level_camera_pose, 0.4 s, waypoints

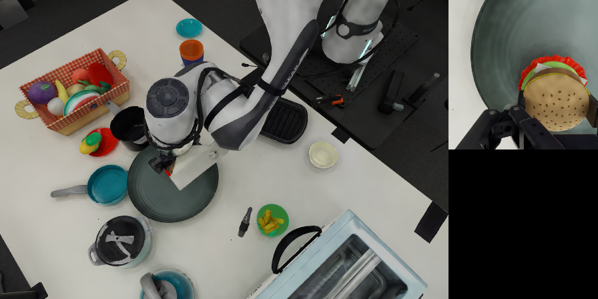R -129 708 325, -11 98 13, -75 0 -66, 62. Camera 769, 0 89 45, 100 0 0
R468677331489598513425500434062

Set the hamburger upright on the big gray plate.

R467679331489598514423500436088
